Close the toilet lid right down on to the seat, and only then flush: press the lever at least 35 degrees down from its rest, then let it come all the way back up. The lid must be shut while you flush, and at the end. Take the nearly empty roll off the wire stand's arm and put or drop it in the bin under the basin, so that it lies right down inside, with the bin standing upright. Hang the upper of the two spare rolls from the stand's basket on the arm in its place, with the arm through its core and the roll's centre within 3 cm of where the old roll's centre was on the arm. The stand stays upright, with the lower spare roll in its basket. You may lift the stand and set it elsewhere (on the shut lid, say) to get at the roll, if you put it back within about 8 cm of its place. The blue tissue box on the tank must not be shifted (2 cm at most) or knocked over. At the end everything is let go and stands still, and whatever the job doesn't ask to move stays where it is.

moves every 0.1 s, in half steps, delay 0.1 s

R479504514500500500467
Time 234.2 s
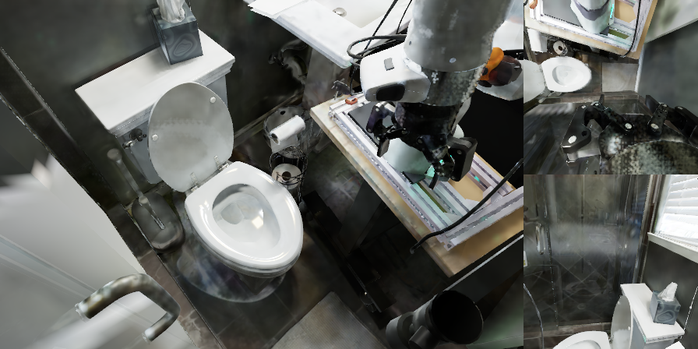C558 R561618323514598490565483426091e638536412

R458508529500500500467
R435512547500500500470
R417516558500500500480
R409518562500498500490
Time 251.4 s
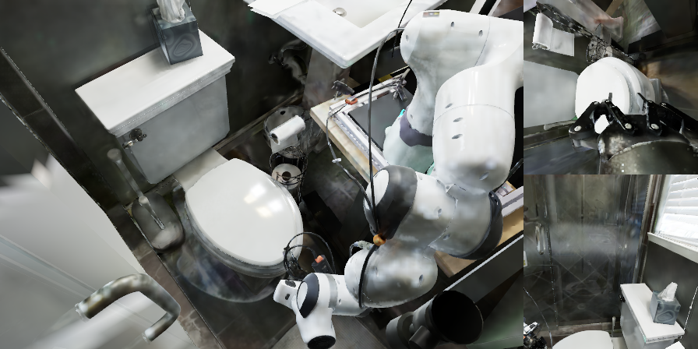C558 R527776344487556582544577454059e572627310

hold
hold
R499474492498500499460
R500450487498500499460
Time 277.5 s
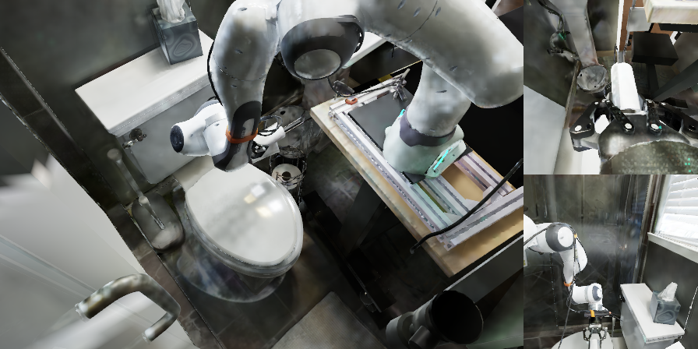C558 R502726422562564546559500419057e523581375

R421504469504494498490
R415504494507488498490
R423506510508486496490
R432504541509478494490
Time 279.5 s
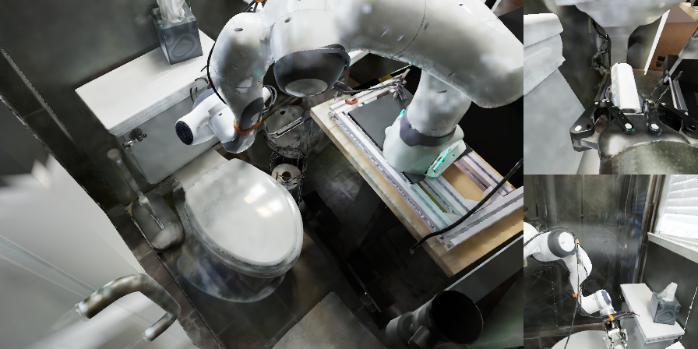C558 R497720460549548573581506441057e521589376

R547496555491488496490
R553500562489490494490
R546500549488492496490
R546510549487492498490
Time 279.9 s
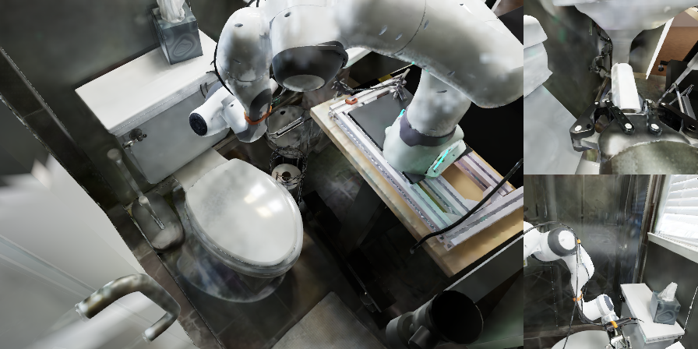C558 R504720469549547573582503443057e521588379

R546518552486494499490
R551526558484494498490
R541522548487494498490
R540536550484494498490
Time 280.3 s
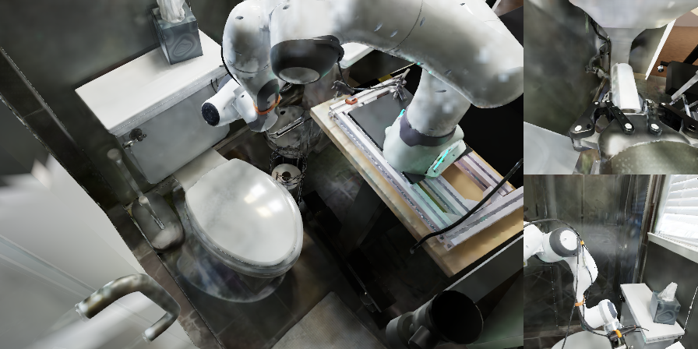C558 R512723477549550571582501443057e521589384

R540548547483496500490
R543558552480496500490
R534550545484496501490
R532558544482498501490
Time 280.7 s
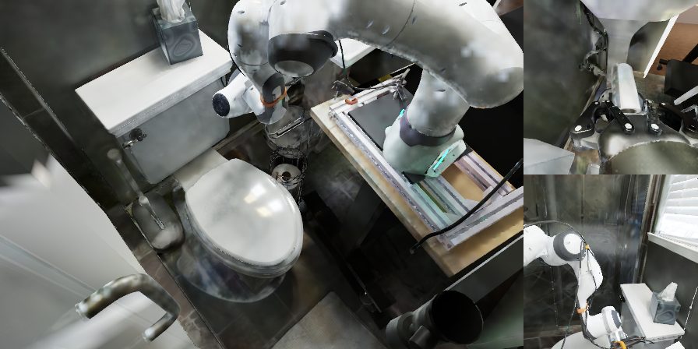C558 R520729483550555567581497442057e521591391

R528566543480498503490
R527576545479500504490
R518568536482500504490
R519576534479500504490
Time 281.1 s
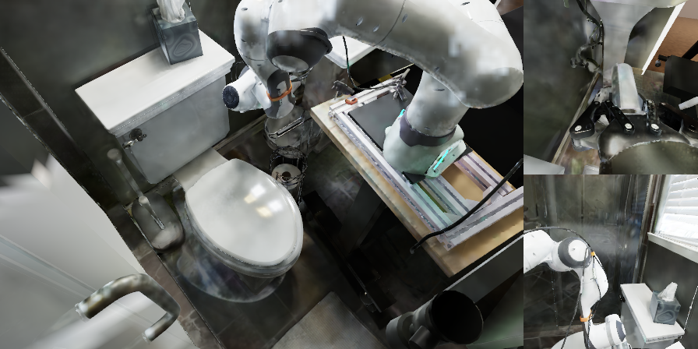C558 R526735488551559563580494440057e521595398

R518582533478502506490
R520588533476504505490
R516578529479502504490
R512574527481502506490
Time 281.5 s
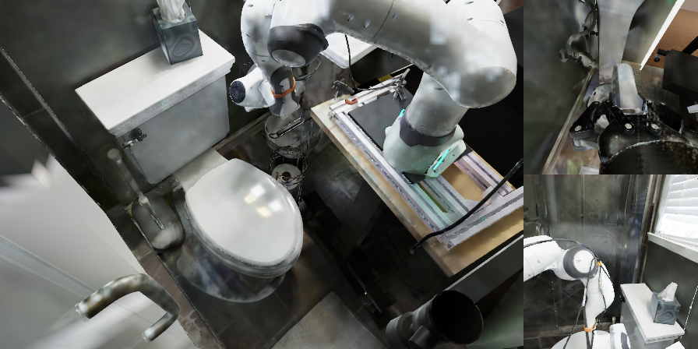C558 R532746494553565555578490438057e524601408

R508566523482502507490
R504560518482502507490
R502554514484500505490
R499548512486500505490
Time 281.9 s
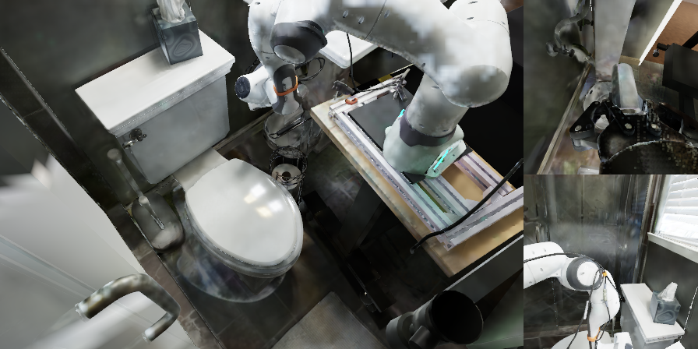C558 R536753497554568550576487436057e527605416

R496542509488498506490
R494540508489498504490
R494536508489498504490
R495536506489498504490
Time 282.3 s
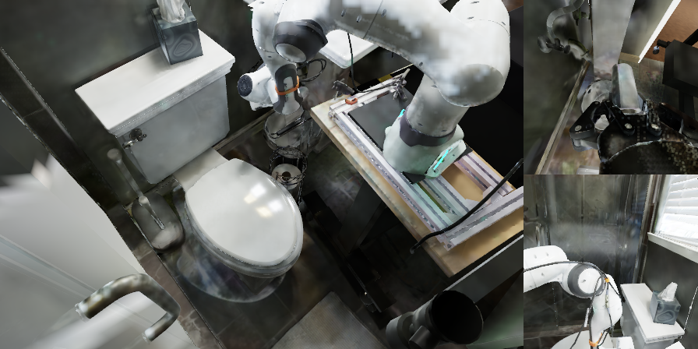C558 R537756498554570547575486436057e528608419

R497534508489498504490
R494530505489498504490
R492526504491498506490
R489522502492498504490
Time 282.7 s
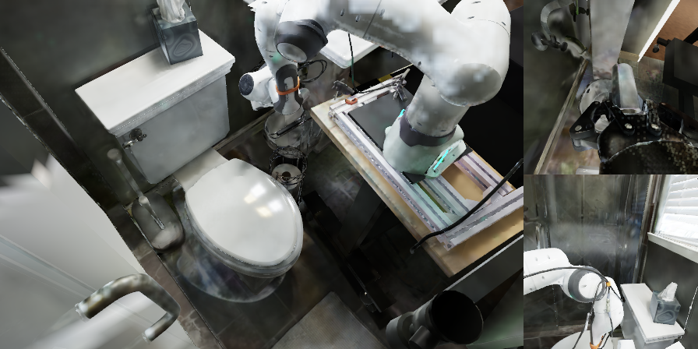C558 R538758499554571546575485435057e529609421

R487518500492496504490
R487518498492496504490
R488516499493496502490
R491514498495496504490
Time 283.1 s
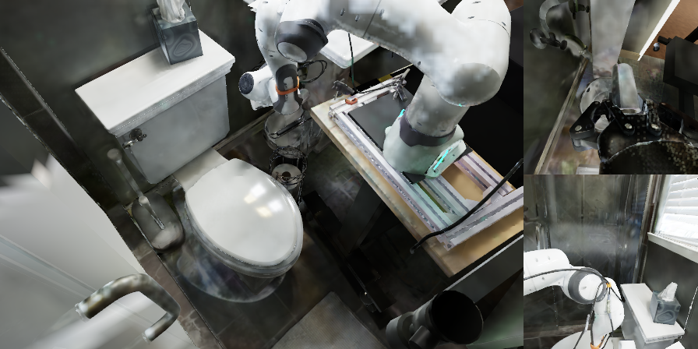C558 R537759499553572544575485435057e530610421

R494510501
R498506503
R501500506
R502496507
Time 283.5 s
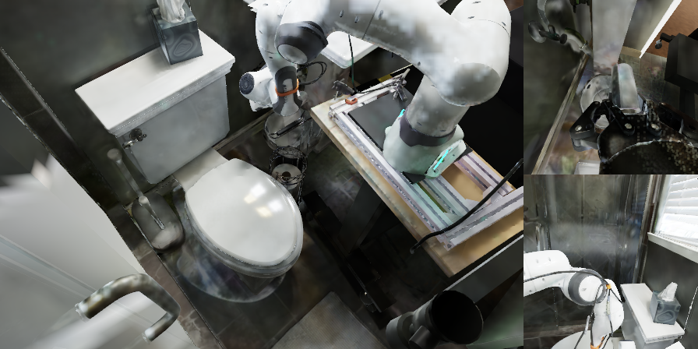C558 R536761498552574544576484437057e530611422

R501496506
R500496503
hold
hold
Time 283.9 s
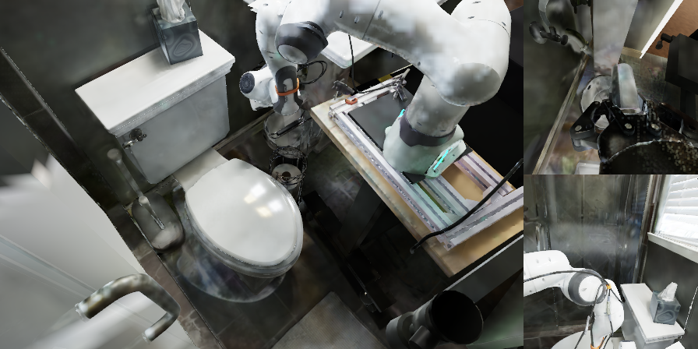C558 R537761499551574544576485437057e530611422

hold
R501498498501500498518
R501498498501500498518
R501498498501500498518
R501498498501500498512
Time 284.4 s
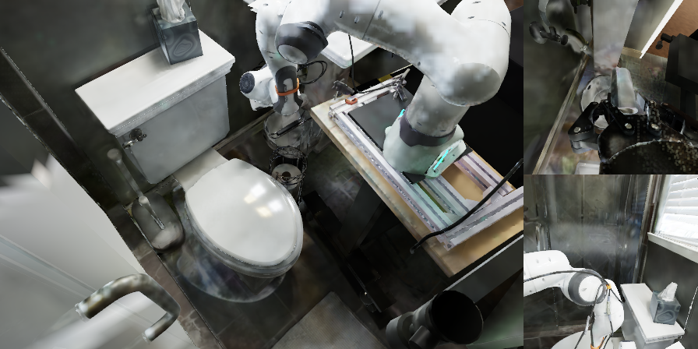C558 R537761499551574544576485437072e530611422

hold
hold
hold
hold
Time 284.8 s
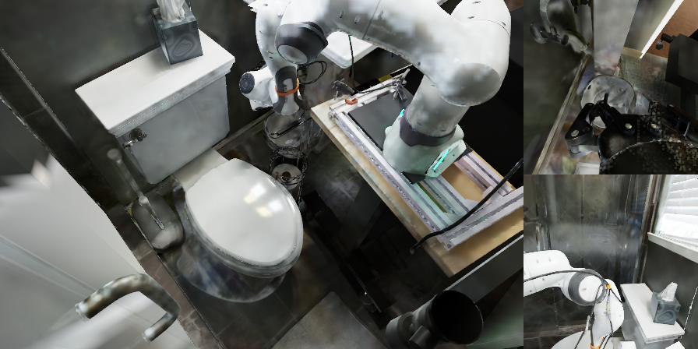C558 R536761499551574544576485437075e530611421

hold
hold
hold
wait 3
R488478489506498499500
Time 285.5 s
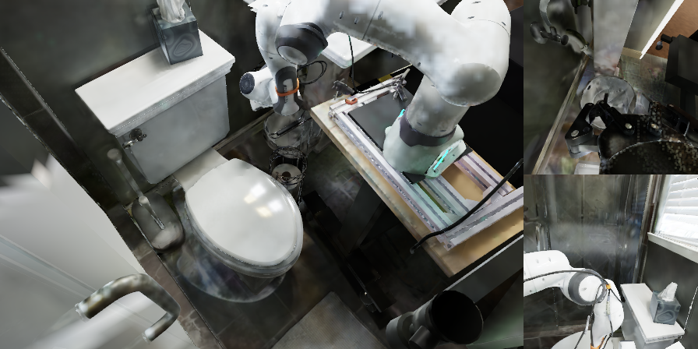C558 R537761499552573544576484437075e529611420

R476456479511496498500
R456420462518492496500
R442388447524488495500
R435364437529486494500
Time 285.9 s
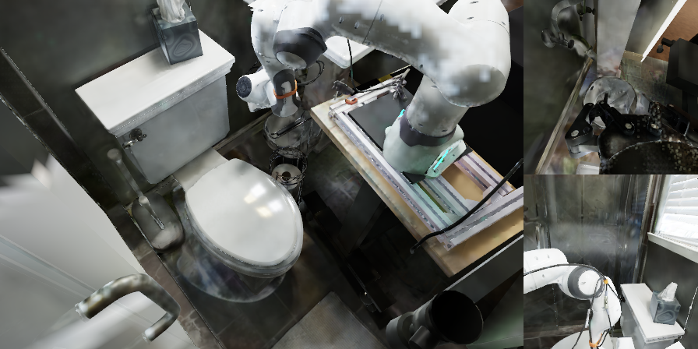C558 R533756498551570550578487439075e527609415

R434350431530486493500
R441348426529486494500
R446352425525488496500
R455360419518494499500
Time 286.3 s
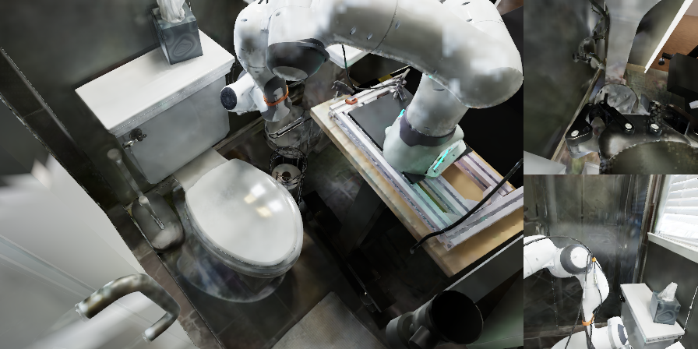C558 R518735487549558566583495444075e521597394

R460366413514498501500
R465374404506504505500
R469380394501508508500
R479400394494514511500
